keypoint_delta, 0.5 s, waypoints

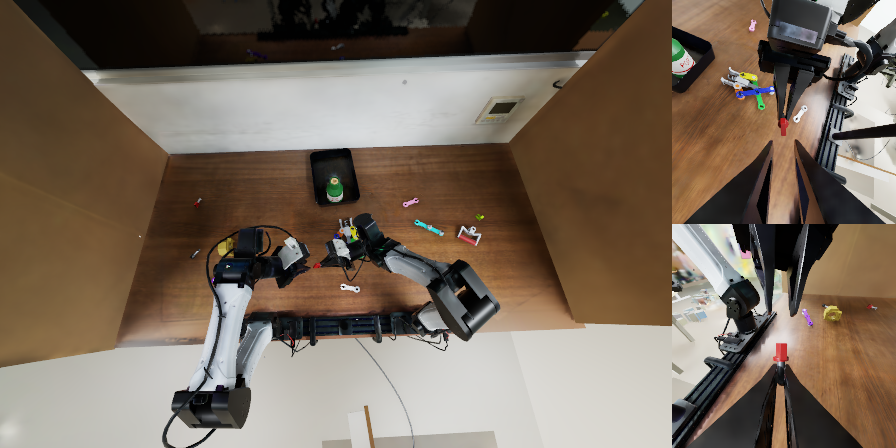R -47 754 158, -92 28 -28, -28 4 96, 8. L -103 707 143, 69 70 18, 44 -22 -87, 22. Camera 910, -1 93 37, 100 1 0

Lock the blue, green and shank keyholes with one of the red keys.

R500500500497501508502500493 L531525509494508494488510500
